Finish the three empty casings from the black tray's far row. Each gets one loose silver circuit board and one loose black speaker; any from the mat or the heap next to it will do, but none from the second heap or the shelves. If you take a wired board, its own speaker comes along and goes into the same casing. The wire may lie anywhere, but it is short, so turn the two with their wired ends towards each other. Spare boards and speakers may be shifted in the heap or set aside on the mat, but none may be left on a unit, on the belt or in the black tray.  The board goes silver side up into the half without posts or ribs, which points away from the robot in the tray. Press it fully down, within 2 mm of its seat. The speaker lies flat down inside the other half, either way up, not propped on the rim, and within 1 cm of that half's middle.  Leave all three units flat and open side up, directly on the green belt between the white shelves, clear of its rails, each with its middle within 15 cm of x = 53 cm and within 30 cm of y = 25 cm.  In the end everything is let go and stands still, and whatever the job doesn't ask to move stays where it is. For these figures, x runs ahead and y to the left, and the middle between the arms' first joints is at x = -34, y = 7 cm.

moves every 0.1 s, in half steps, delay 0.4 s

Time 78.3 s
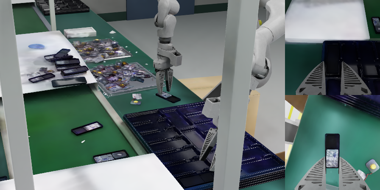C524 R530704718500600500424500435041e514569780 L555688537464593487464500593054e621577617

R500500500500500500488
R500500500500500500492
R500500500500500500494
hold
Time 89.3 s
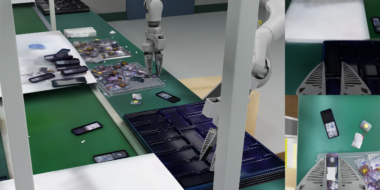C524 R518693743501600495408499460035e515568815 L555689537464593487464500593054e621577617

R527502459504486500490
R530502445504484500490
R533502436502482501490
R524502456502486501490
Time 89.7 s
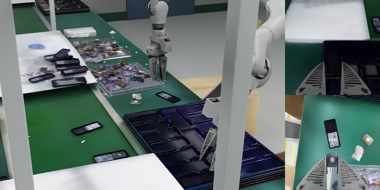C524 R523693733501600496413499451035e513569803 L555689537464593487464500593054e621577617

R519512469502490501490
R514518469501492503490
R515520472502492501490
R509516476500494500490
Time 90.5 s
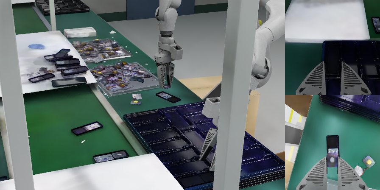C524 R531697718500600500422500438035e513572783 L555689537464593487464500593054e621577617

R504506489
R502506488499498502490
R502506490
R504504495
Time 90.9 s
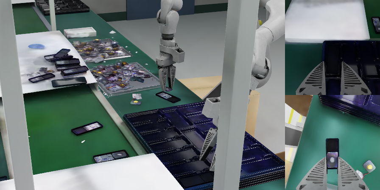C524 R533699715500600500423500436035e514574780 L555689537464593487464500593054e621577617

hold
hold
hold
hold
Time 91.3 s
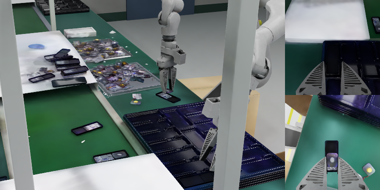C524 R533700713500600500424500435035e514574777 L555689537464593487464500593054e621577617

R511502487500498500490 L497522497
R519504478 L493538495
R522506476 L492544499
R517504485 L493532502
R513508488498500499490 L497522501
R511512489 L499514502
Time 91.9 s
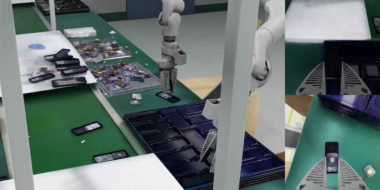C524 R535701711500600500424500435035e515574776 L555691537464592486464500593054e620578617

R510514491 L499510502
R509512493 L500508500
R507510494 L498508499
R504506495e503494493 L497506501
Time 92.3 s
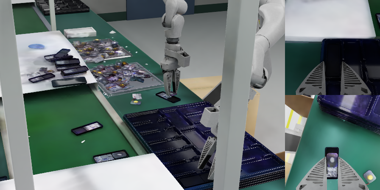C524 R538702708500600499424499435035e516577773 L554696536464592487464500593054e615581618

R503506497e502492494 L497508501
R499508497 L500510500
R498508499 L500512500
R498506499 L499508502
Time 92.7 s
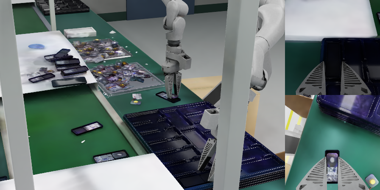C524 R539704707500600499424499435035e516579771 L554698536465593486464500593054e614582618

L499504502
hold
hold
hold
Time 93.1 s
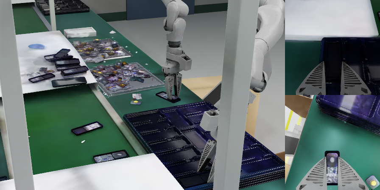C524 R540705707500600499424499435035e517578770 L554699536464592487464499593054e613583618

hold
hold
hold
R500500500500500500516 L500500500501500498493
R500500500500500500516 L500500500501500498493
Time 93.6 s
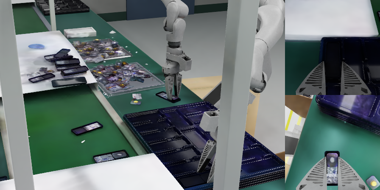C524 R539706706500600499424499435035e517579770 L554699537464593487464499593054e613583618

R500500500500500500513 L498498499500500500486
L500500500500500500486
L503500499500500500486
hold
hold
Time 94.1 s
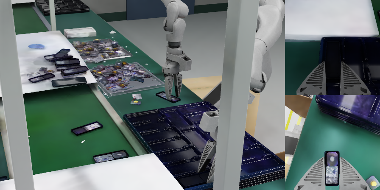C524 R539706706500600499424499435048e517579770 L554700537465593487464499593050e612583618

R495460509 L497472507
R490420515498502499500 L492446516500502500490
R471426530497508501500 L488444536500506500490
R453454548499512502500 L482456553500508500490
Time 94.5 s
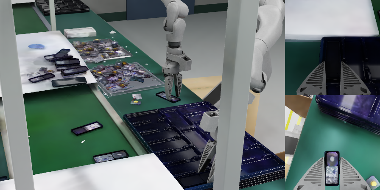C524 R539706706500600499424499435049e516578771 L554700536465593487464500593049e613583618

R450470558499512502500 L482466564501510498490
R466482538500508500500 L496482539
R467490535498508499500 L492492542500506500490
R460496547498510499500 L483496556500510500490
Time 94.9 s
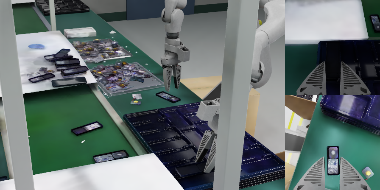C524 R537696711501600498423499437049e515571777 L551691542464593488467500594049e621578617

R453496559498512499500 L481500570501514498490
R468494537497508501500 L488500547503508499490
R468492537497508501500 L488502547503508499490
R460494549497510501500 L483502560500512500490e520506504
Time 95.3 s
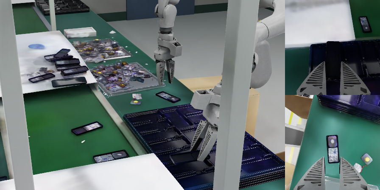C524 R530693720501600498419499442049e513567787 L547687551464593490473500596049e628575617

R452494557498512499500e508504580 L478502573500514500490e520506504
R467494536498508499500e507508559 L508528557503510493490
R469498542498510499500 L499516553502508494490
R463500556498512499500 L481502559501512498490
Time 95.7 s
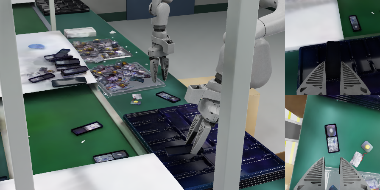C524 R523693730500600497415499447049e513566799 L542685561462592492480500598049e631574617

R454494557498512499500 L478502573502514501490
R467492535498508499500 L488502549500510500490
R465492534497508501500 L488502547501510498490
R458496548497510501500 L480500557501512498490
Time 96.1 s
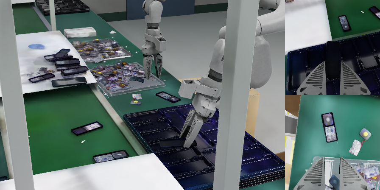C524 R515693740501600496412499452049e514567811 L539687573463593495488500599049e634575618

R452494557496514500500e528510567 L475500570500514500490
R465492534496510500500e521510547 L482500551500510500490
R468496537498510499500 L485502550501510498490e500516500
R460496549498510499500 L481502559501512498490e496520500
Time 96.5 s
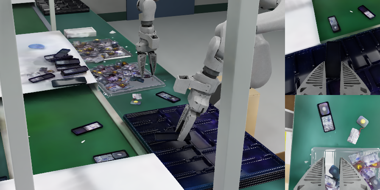C524 R509693749501600496410499457049e518566821 L536687584463593499496500600049e634574618

R450494556497512501500 L493524579502514494490
R464492533497510501500 L497516552501510496490
R464492533497510501500e522512532 L489504551501510498490
R458496548497510501500e528516539 L484502563500512500490
